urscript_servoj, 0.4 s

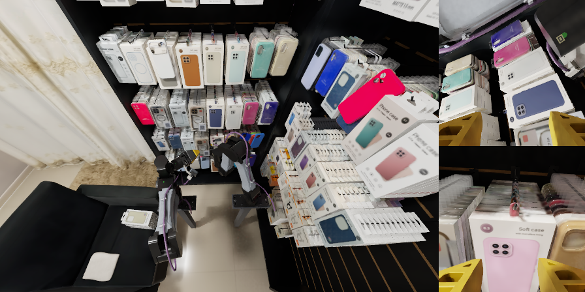R joints 40 120 28 80 38 2, 378 -28 371, 99 2 -15, 4 -100 7, 38. L joints 10 18 10 15 69 109, 179 84 548, 52 -86 4, 38 19 -91, 48. Camera -256 -7 1181, 61 -3 -80, -4 -100 2
servoj([0.6918, 2.0869, 0.4972, 1.4022, 0.6587, 0.0399]) # right
rq_move(151) # right
servoj([0.1678, 0.3194, 0.1738, 0.2588, 1.1978, 1.8945]) # left
rq_move(124) # left

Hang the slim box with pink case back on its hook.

servoj([0.7072, 2.0306, 0.4610, 1.4524, 0.7015, 0.0536]) # right
rq_move(150) # right
